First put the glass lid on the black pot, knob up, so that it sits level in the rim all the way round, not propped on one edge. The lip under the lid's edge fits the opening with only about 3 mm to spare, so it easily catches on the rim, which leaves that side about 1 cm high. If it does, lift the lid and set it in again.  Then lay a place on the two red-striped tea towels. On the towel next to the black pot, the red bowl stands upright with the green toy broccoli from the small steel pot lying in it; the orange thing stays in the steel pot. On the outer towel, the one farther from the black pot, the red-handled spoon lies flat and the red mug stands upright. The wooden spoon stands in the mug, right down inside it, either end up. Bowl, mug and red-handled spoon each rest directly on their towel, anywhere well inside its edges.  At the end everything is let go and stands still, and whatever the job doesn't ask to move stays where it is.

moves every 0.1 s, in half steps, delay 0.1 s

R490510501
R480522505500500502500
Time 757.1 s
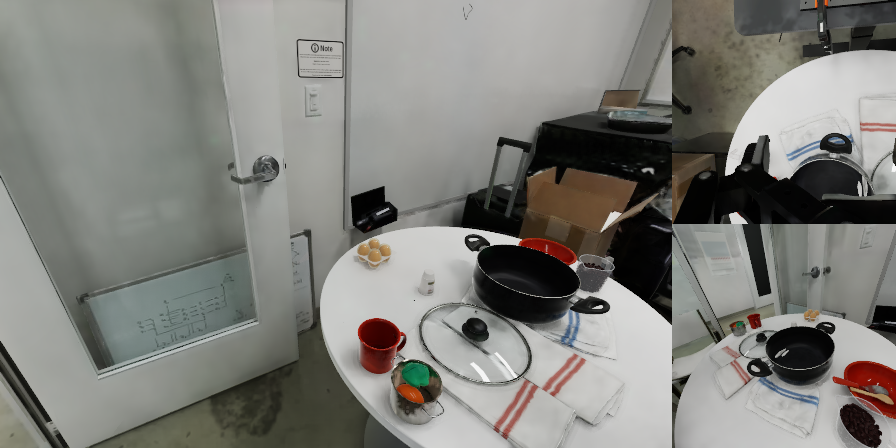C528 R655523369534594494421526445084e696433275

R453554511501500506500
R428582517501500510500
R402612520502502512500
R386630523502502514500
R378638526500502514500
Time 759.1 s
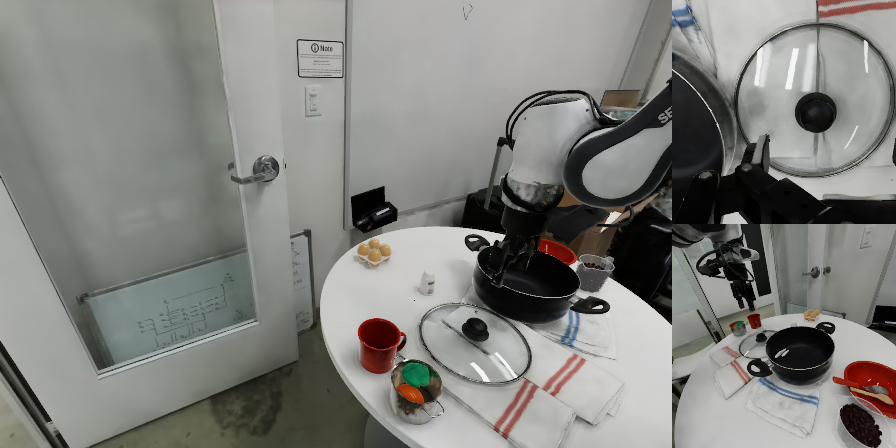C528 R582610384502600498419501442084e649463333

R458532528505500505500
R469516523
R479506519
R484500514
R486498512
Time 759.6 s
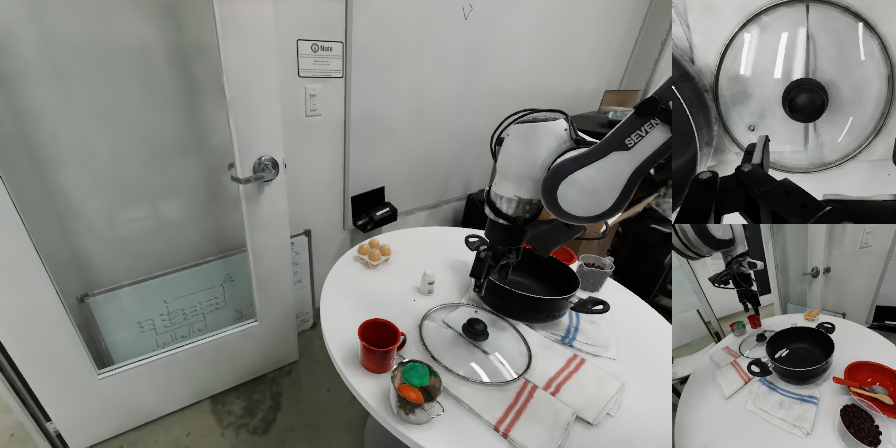C528 R578614386500600499419499442084e645469336

R488500512
R489500510
R491502509
R495502507
R497502505
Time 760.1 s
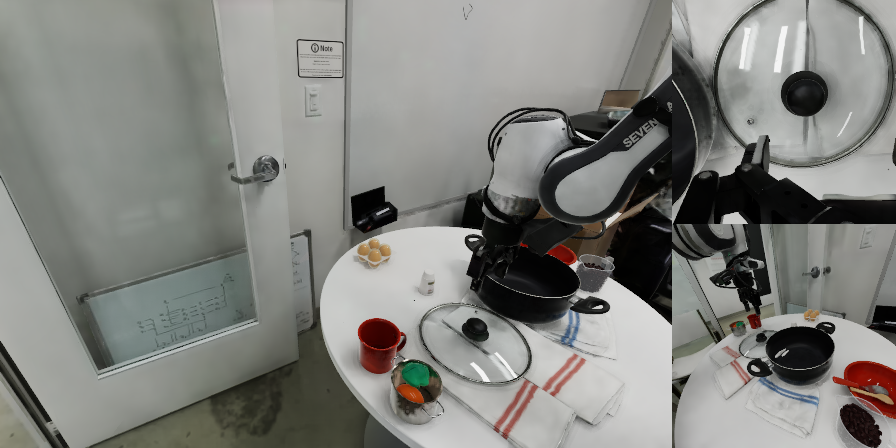C528 R577614387500600500419500442084e645469336

hold
hold
hold
hold
R502514500500500500488
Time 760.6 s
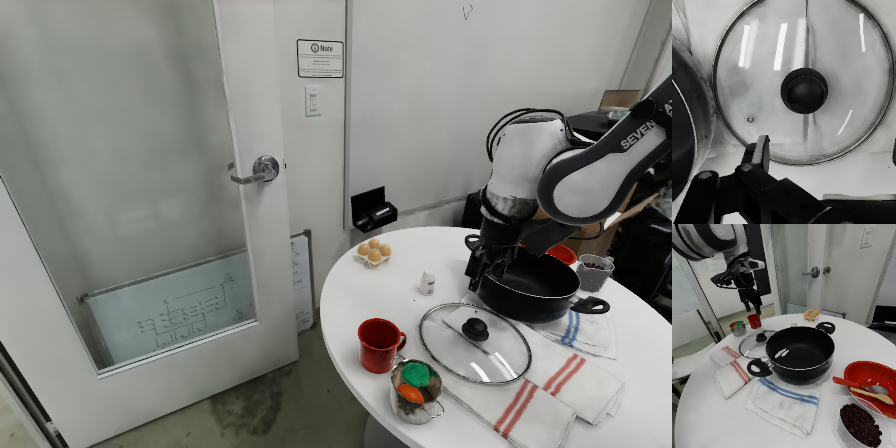C528 R576614388500600500419500442084e645471337

R504528499500500500488
R506568501500500500491
R509602505
R509620509
R507626509
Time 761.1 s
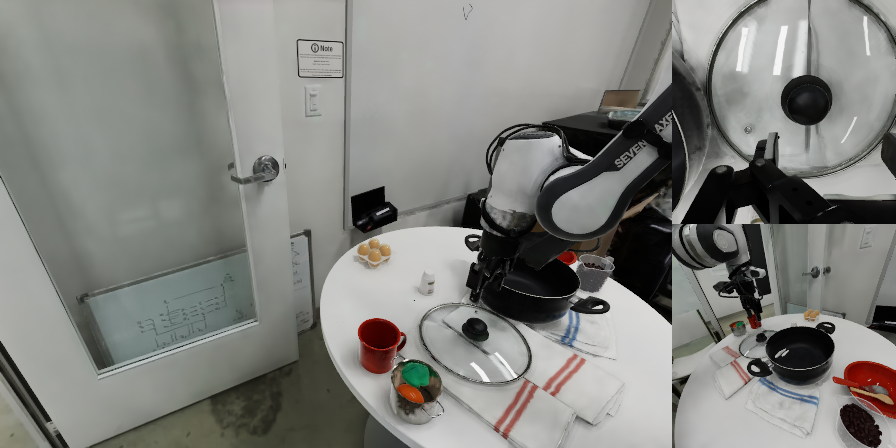C528 R578625387500600500419500442072e643477339

R502606512
R498584512
R496562513
R494546511
R496530511
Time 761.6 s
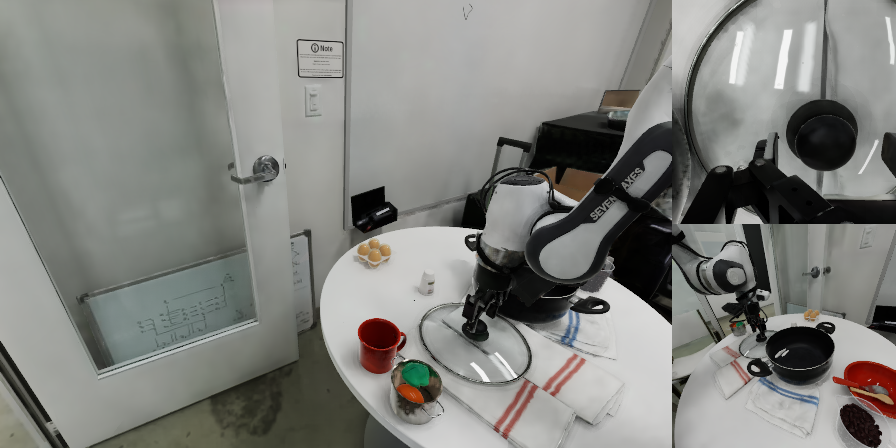C528 R579642387500600499419499442072e639489343

R497520508
R499510508
R499504508
R501502508
R501500508
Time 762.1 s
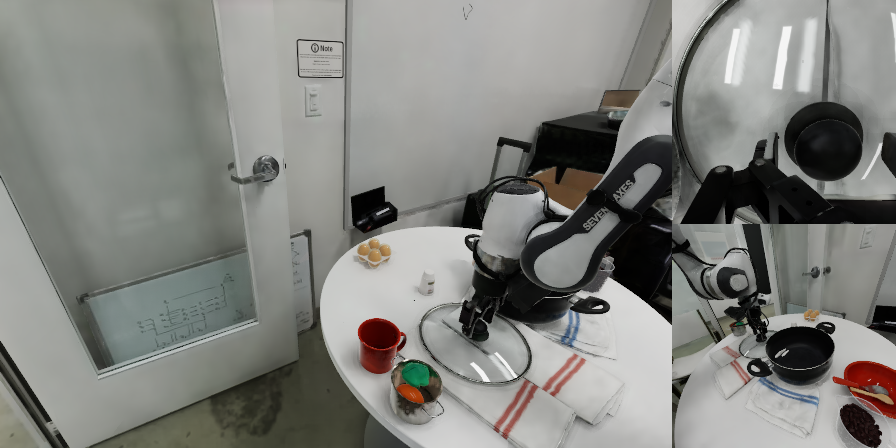C528 R578645387499600500419499442072e638492344

R503500506
R503500506
R503500504
hold
hold
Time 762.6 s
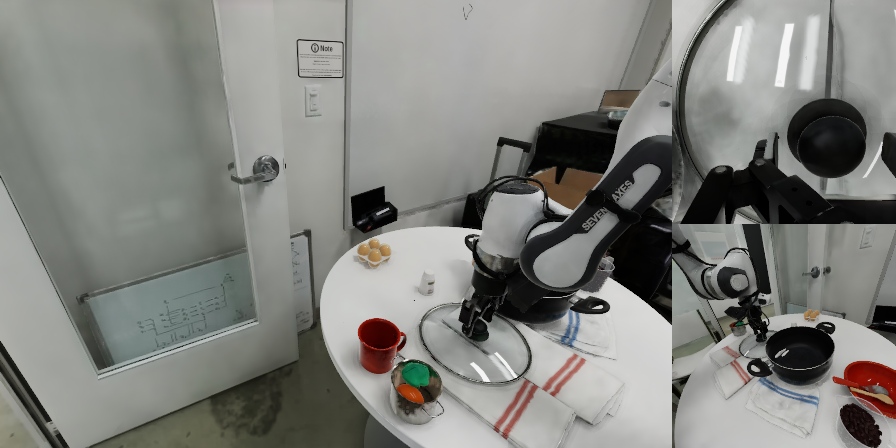C528 R578645388500600500419500442072e638492343

hold
R500502500500500500460
R500502500500500500460
R500502500500500500460
R500502500500500500460
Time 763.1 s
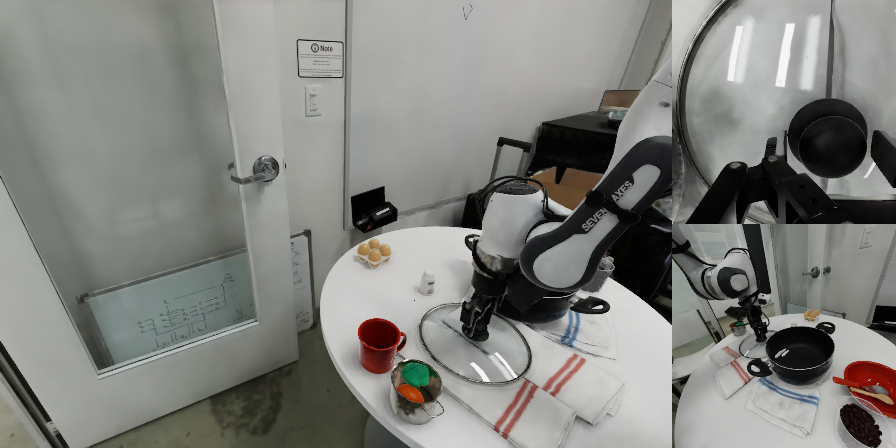C528 R578645388500600500419500442051e638492343

R500500500500500500460
R500500500500500500460
R500500500500500500460
R491494491500500500460
R480488485
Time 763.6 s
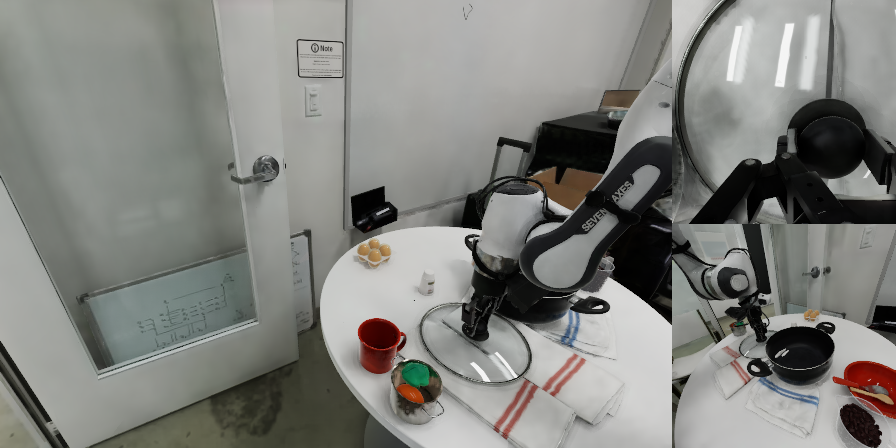C528 R578645388500600500419500442046e637492343

R469470478
R462452473
R469410480
R482370490
R497330496
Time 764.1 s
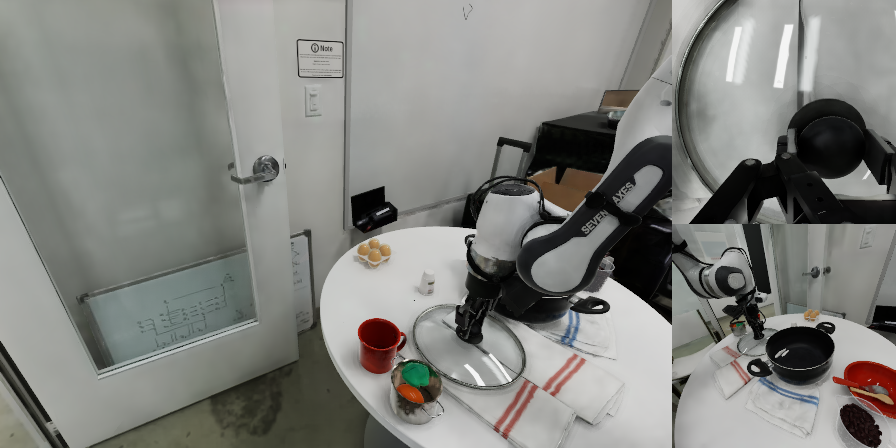C528 R571641385499600502419500441046e636489340

R513304492
R538314495493502495490
R556336498491502495490
R592384521489502496490
R618424543487500496490
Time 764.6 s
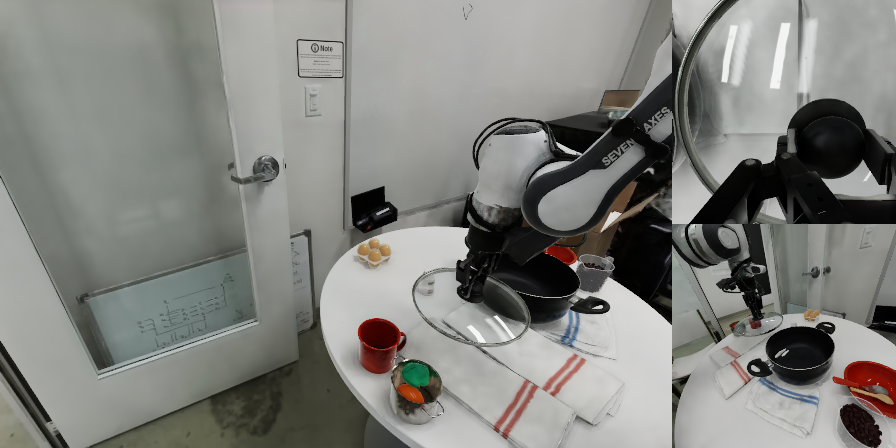C528 R573614391501600503418502442046e643474338

R636454561485498496490
R642470572486498498490
R636472575486498498490
R628470576486496498490
R620470575486496500490
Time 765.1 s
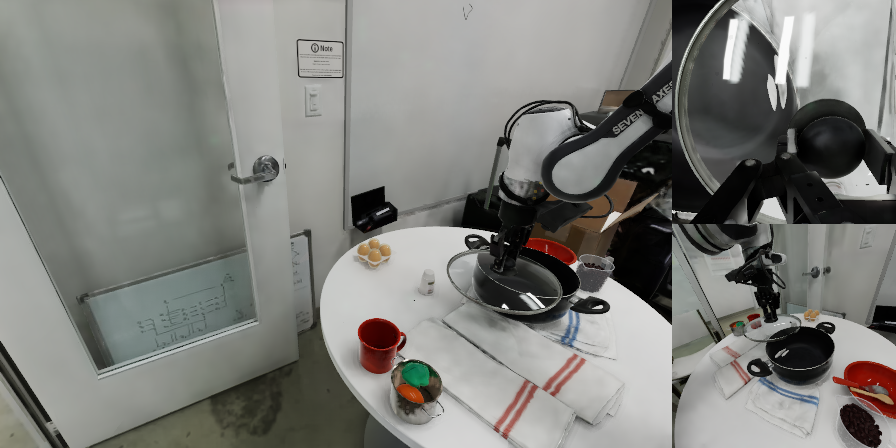C528 R600613409505600499418503443046e654470344

R611468579486496500490
R593470571488496500490
R576476564488496502490
R549480543490496501490
R529484530490496503490
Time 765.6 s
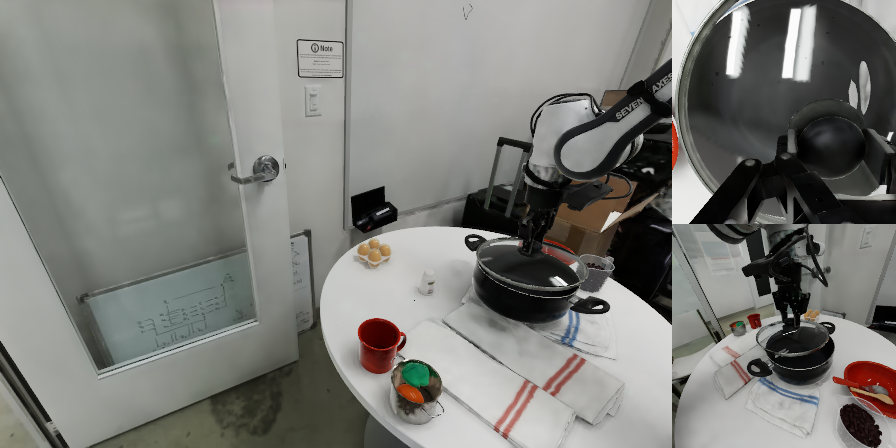C528 R621612424507600495418503443046e663471349

R510484515492496503490
R501482506492498503490
R496480501492498503490
R495478497493498505490
R495478497493498505490
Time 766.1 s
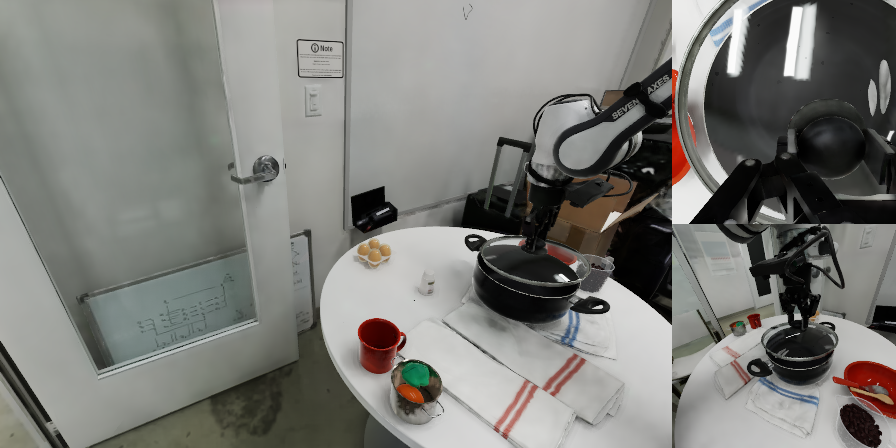C528 R623612427508600495418503443046e665473351

R495478497493498505490
R495478497493496505490
R497478496493496505490
R497480496494498503490
R497482494
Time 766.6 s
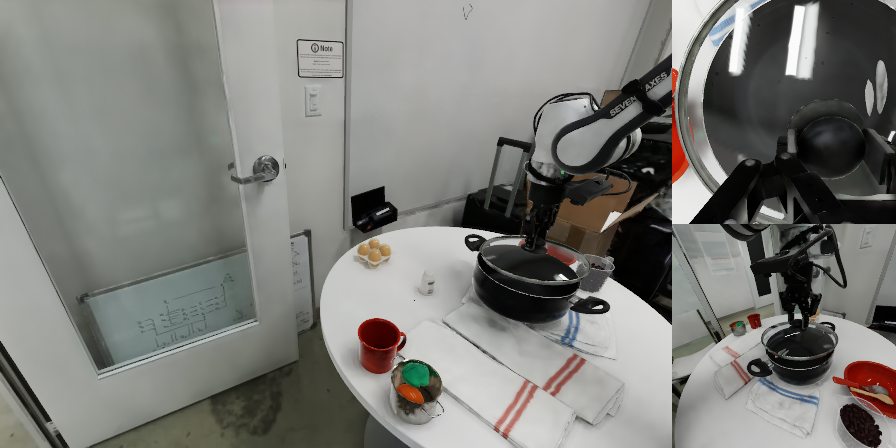C528 R623611427506600493418501442046e665473351

R497486492
R497490492
R499492494
R503496495
R503498495
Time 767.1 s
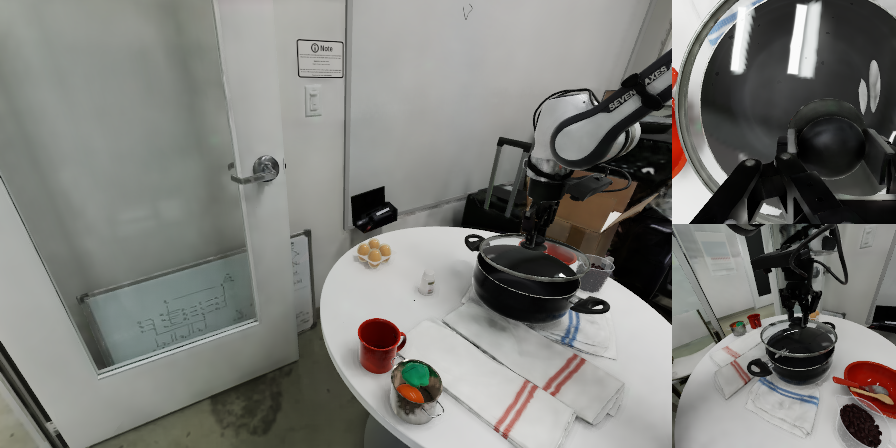C528 R622610427506599492419500442046e665472351

R505500495
R503500495
R503500495
R503512495
R502524498
R502538500
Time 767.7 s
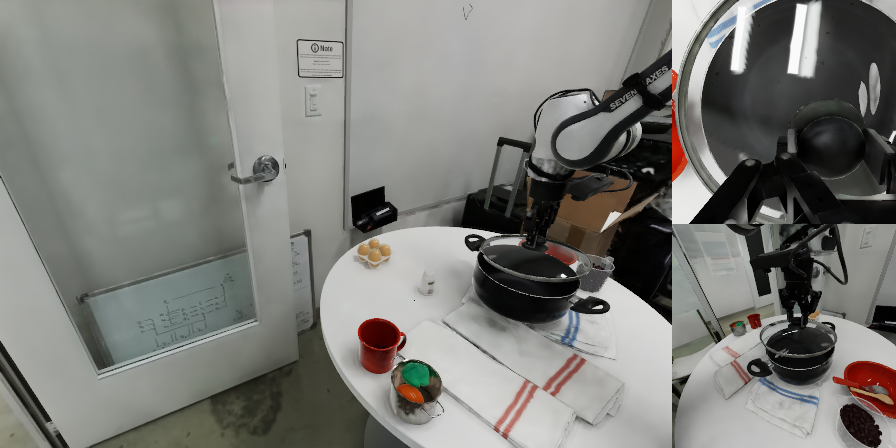C528 R623610426506599491419500442046e665472351

R501548504
R496548513502500500490
R493546519
R488536530
R483530539
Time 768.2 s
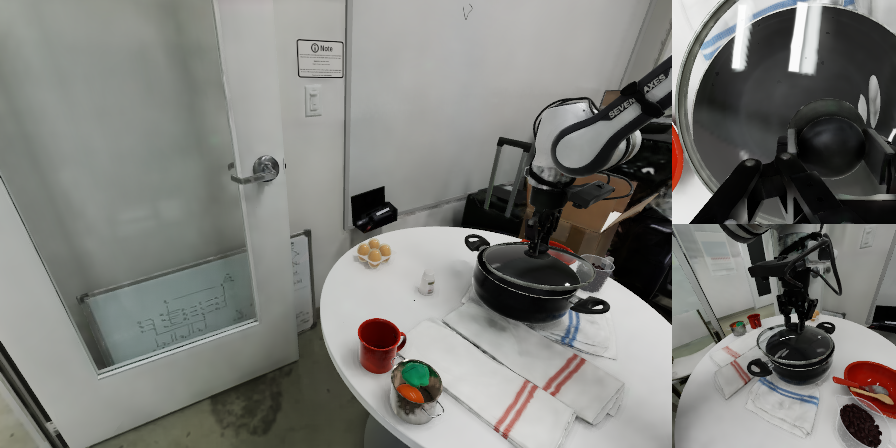C528 R624614423507599488419499442046e665474352

R481528539508500503490
R485532535509500505490
R488536528511500506490
R490540526513500508490
R493540519515500508490
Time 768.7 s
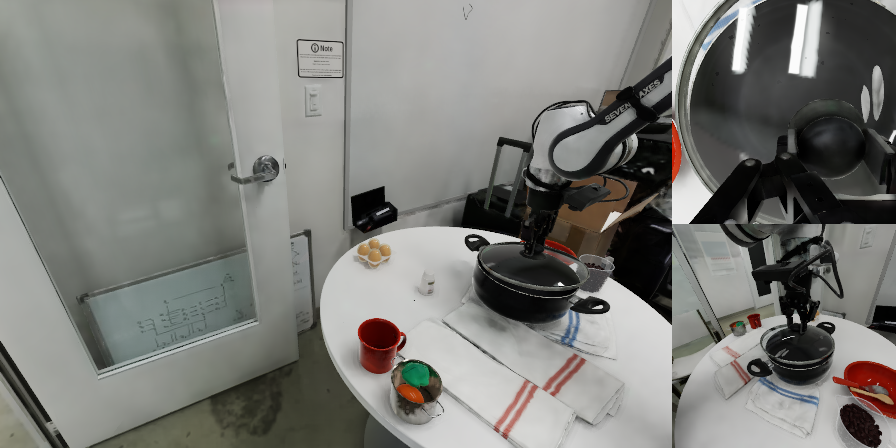C528 R622616426505600492418499442046e665475353

R498540514515500508490
R499534510513498506490
R501530510511498504490
R500522512508498503490
R498520512508498503490
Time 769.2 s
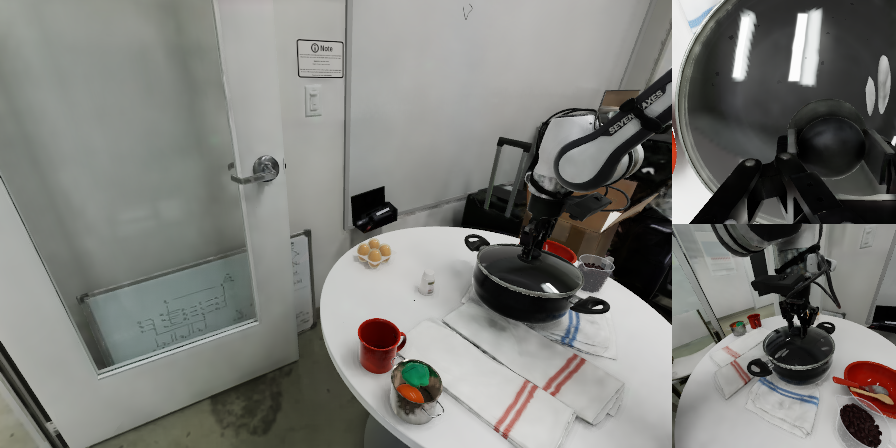C528 R622619426501600496418499442046e665476353

R496518513508498501490
R496516513506498501490
R497516510
R499514508
R499510506
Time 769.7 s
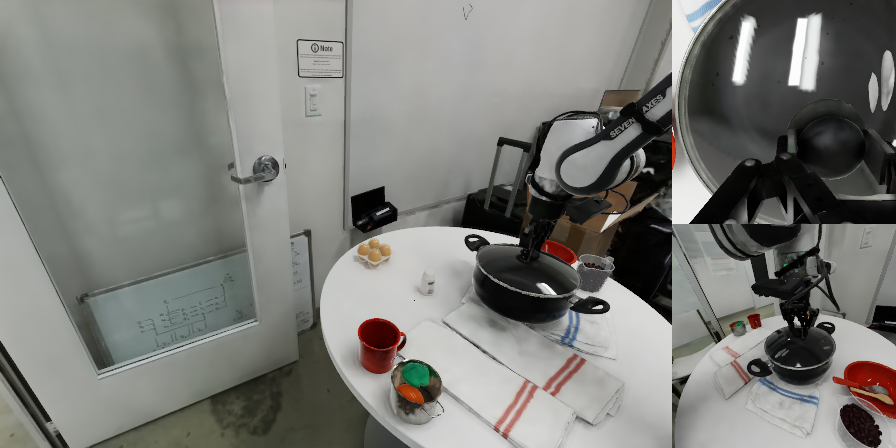C528 R622621427500600498418499442046e665477353

R497508507
R497506505
R497506505
R497506505
R497502505502502500523
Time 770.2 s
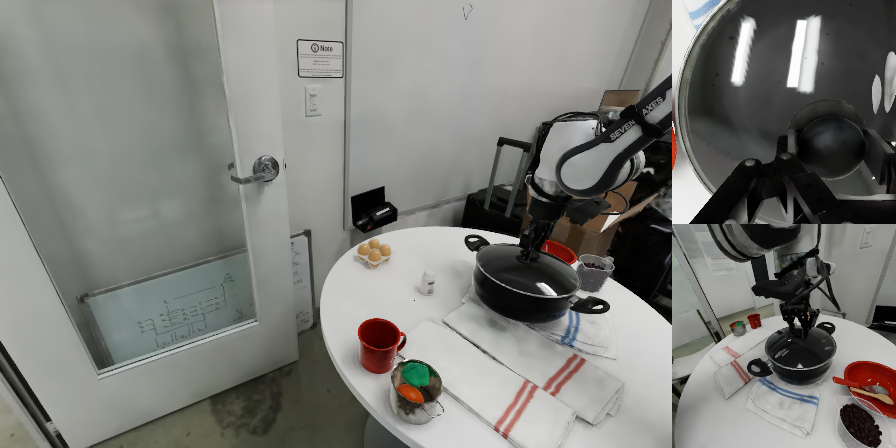C528 R622621427500600499419500441046e665477354

R497498505500502500523
R497498505500502500523
R500500500500502500515
R503502495498502500507
R505504493
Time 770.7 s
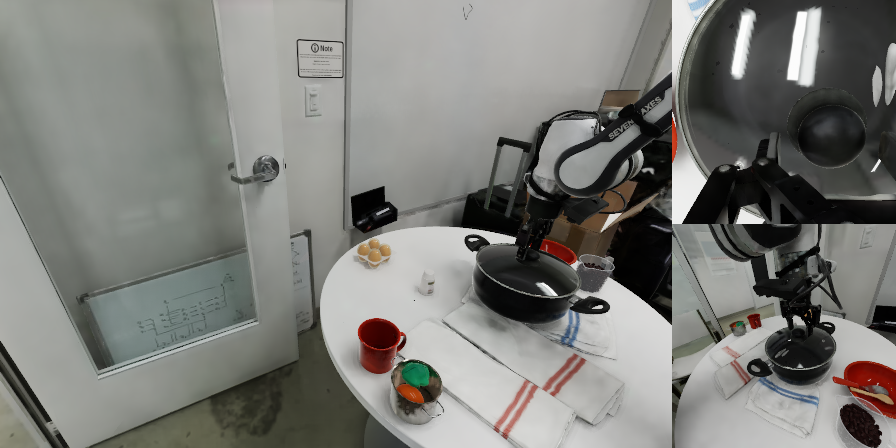C528 R621620429500600500419500441069e665477354

R505504493
R505502495
R503500495
R504498497
R504498497
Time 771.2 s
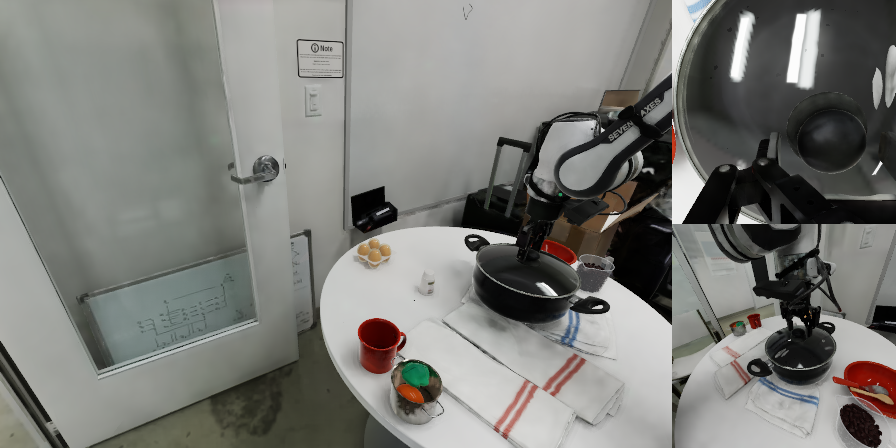C528 R621621428500600500419500442069e665477354

R503498495
R501498496
R499498494
R499498494
R499498494
R499498494
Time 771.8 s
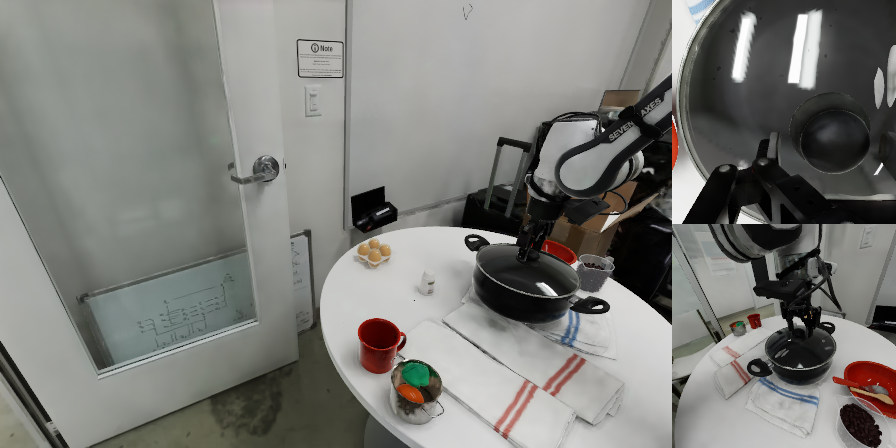C528 R622621428500600500419500442069e665477354

R499498496
R502498498
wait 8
R500480498
R500464498
R504438501
R510416503500504500500
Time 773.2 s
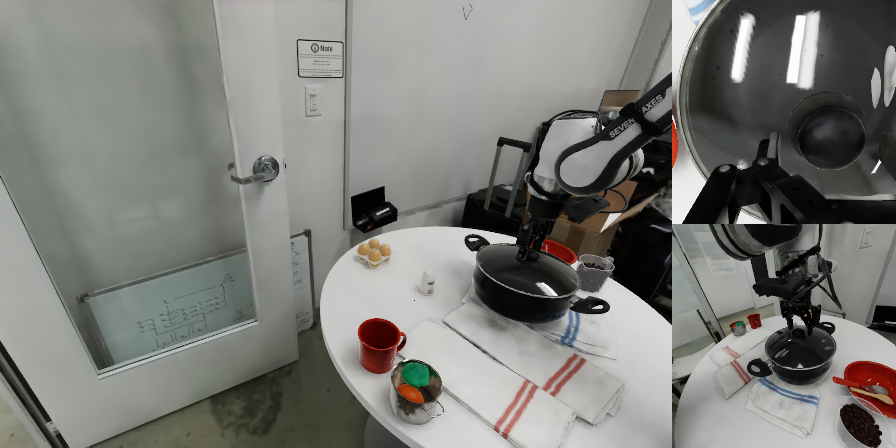C528 R621618429500600499419499442069e666476353

R537432515498514502500
R560456526497524505500
R593494543495540509500
R616522558494550511500
R627538570494558513500
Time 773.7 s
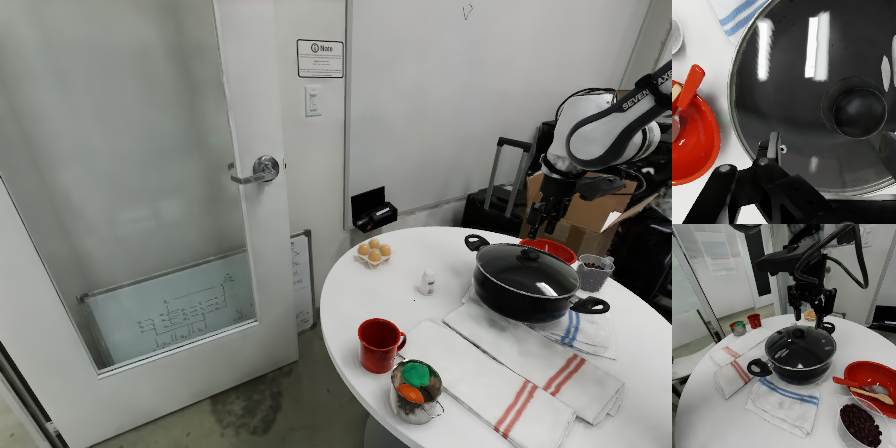C528 R634610435497600498410496456069e673472353

R627546582496560515500
R621552594498562514500
R615554598500562516500
R614556601500560516500
R612556603502560514500
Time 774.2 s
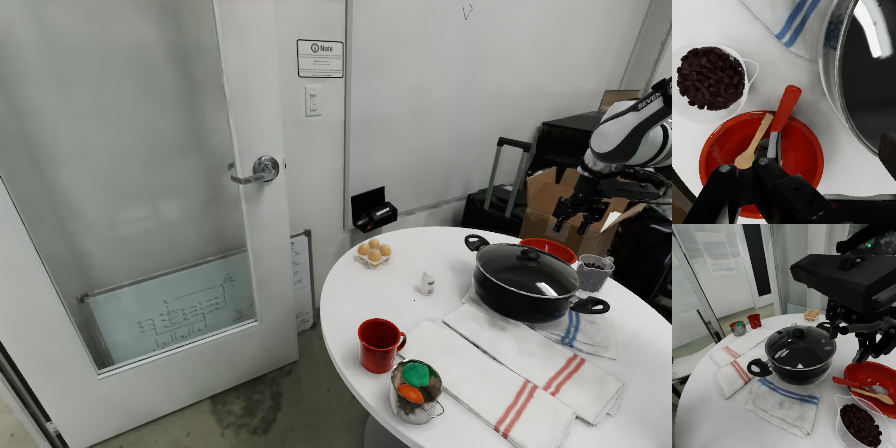C528 R660615448487599498401487493069e685477358

R599552595502554512500
R583546585504546512500
R556540569503534508500
R538532555503526506500
R518526542501518504500
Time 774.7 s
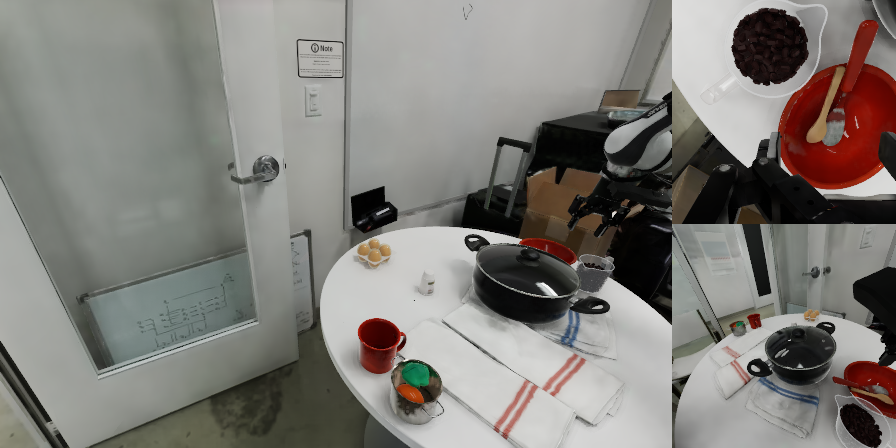C528 R678620459481598504404481519069e693486362

R509522533501512504500
R504518526500508502500
R501516520500506502500
R500516516
R500516516
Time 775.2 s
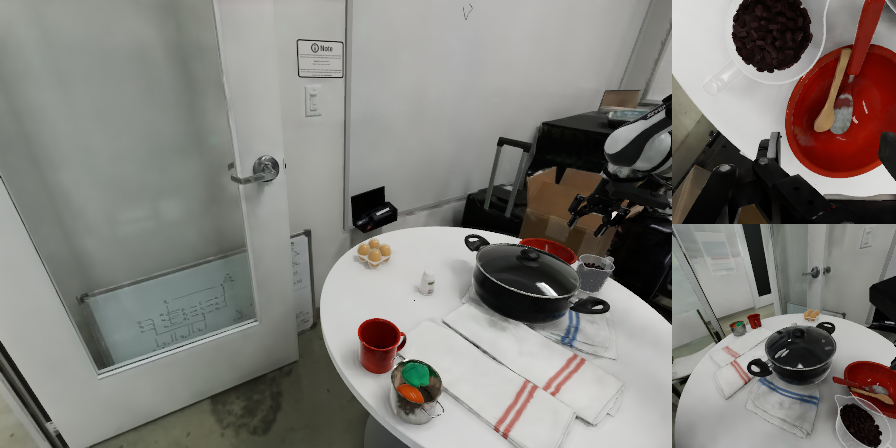C528 R679621462480598504405479523069e695489363

R500516514
R502516512
R501512510
R501506506
hold
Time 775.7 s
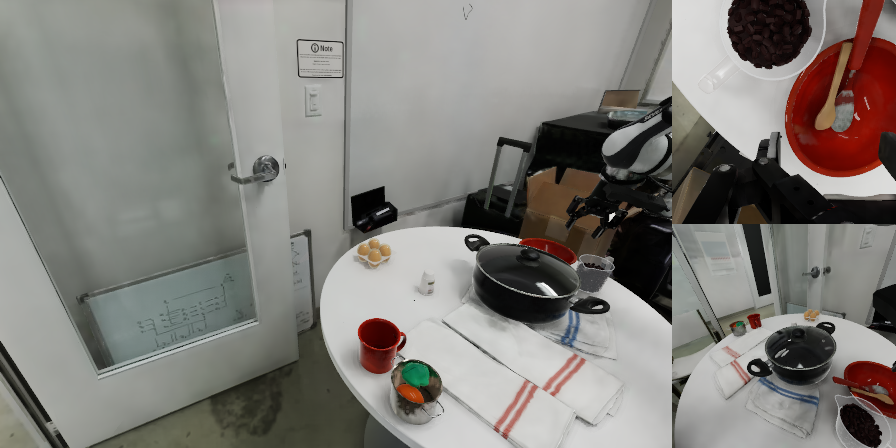C528 R679624463479598505406478525069e694491364

hold
hold
hold
R501498496
R503498495
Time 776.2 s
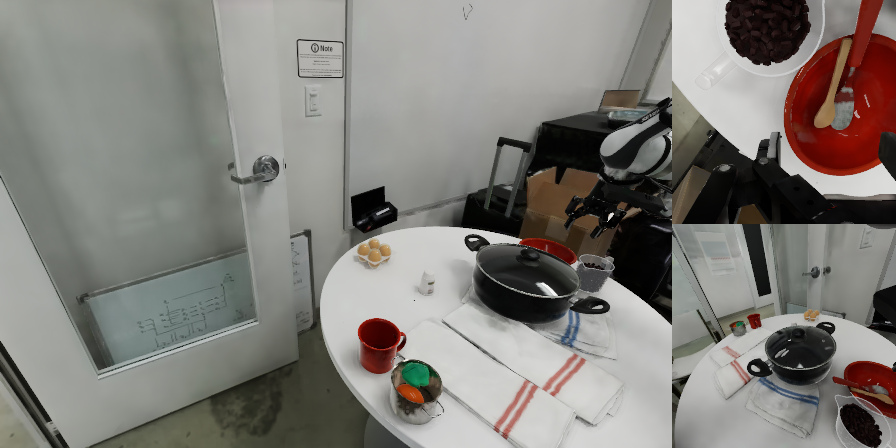C528 R679623464479598505405479524069e694492364

R503498495
R501498496
R499498496
R499498496
R499498496
R499498496
R499498496
R499498496
R499498496
R499498496
R499498496
R506508499500500500469
R510518501500500500469
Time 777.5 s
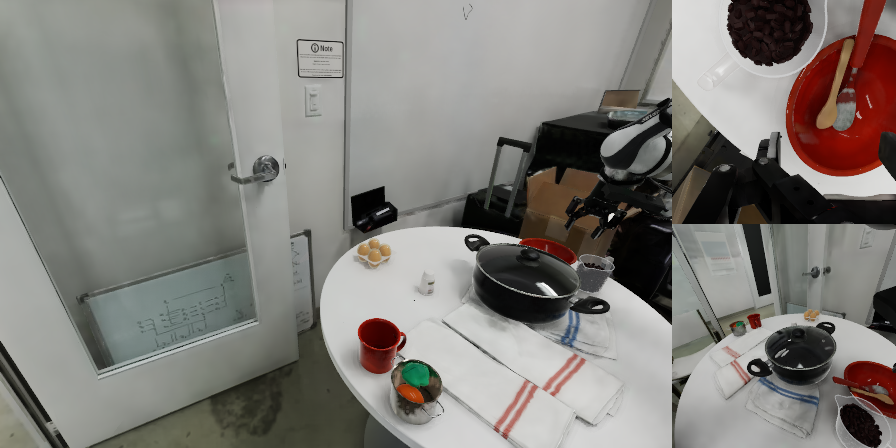C528 R679624464480598505405479525066e694493364

R523548505502500500473
R532578511502500500482
R526594514502500500492
R518600524
R505588532506498499500
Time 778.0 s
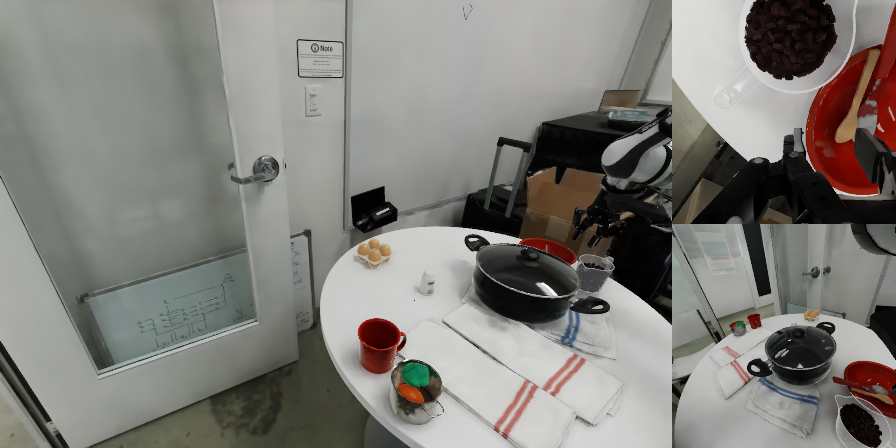C528 R682633461480598502406480526038e695497365

R499574536508496499500
R496562539510496499500
R493554537510496499500
R495544535510496499500
R499536533510498499500
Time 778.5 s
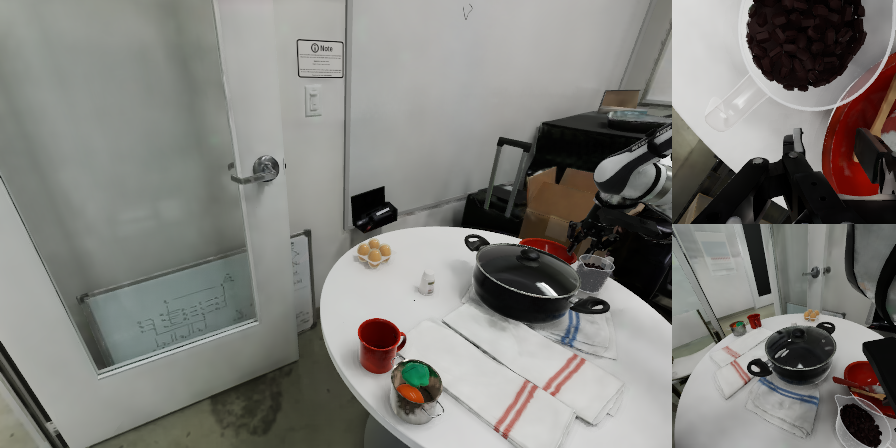C528 R681642461479598502406480526039e695506367

R500528530508498499500
R502522528508498499500
R502518526508498499500
R501518524508498499500
R501518524508498499500
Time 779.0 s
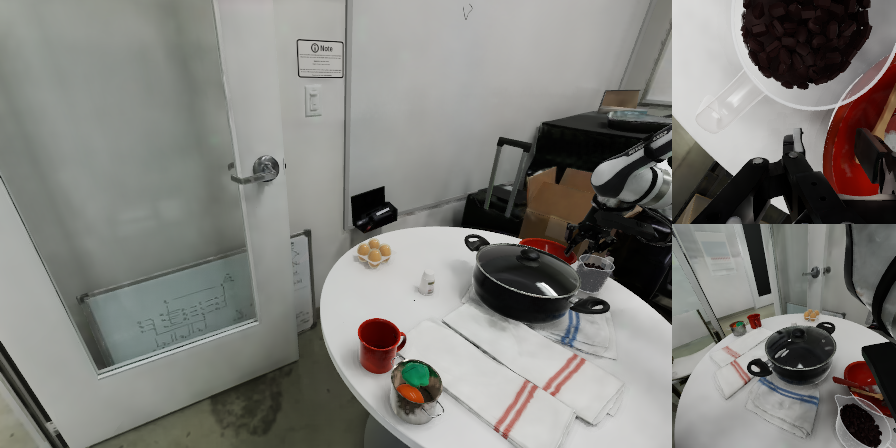C528 R681643463479598502406480526039e694509367

R501516522508498499500
R500512516506498499500
R500506512
R501500506
R501496504
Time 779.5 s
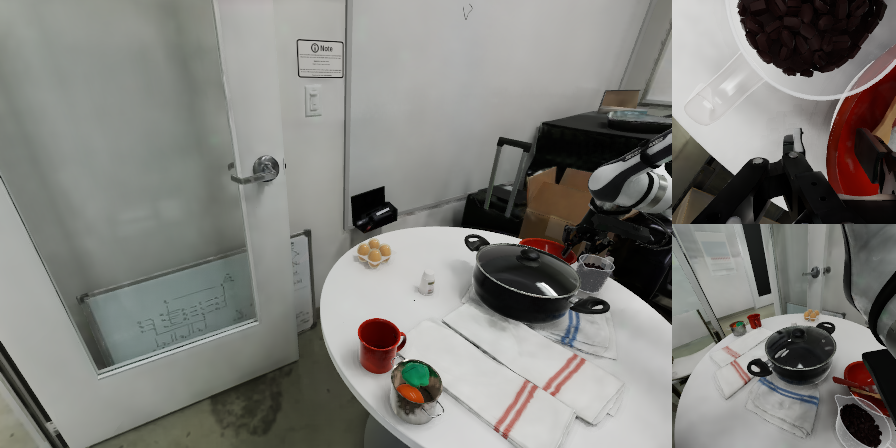C528 R681646465480598505405479525039e694512367

R500496500
R502496498
R501498496
R501498496
R501498496
